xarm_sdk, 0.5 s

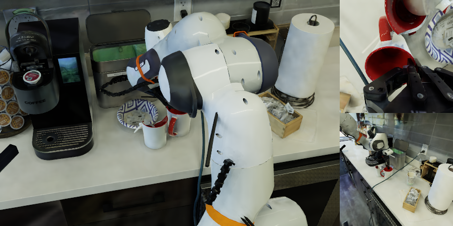R 640 56 100, 13 -11 -98, 65 76 0, 7. Camera -376 210 974, 74 -11 -66, -15 -99 0
arm.set_servo_cartesian([640.5, 56.1, 99.9, 180.0, 10.0, 139.6])
arm.set_gripper_position(70)

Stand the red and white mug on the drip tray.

arm.set_servo_cartesian([630.4, 58.8, 113.8, 179.8, 10.0, 156.0])
arm.set_gripper_position(0)
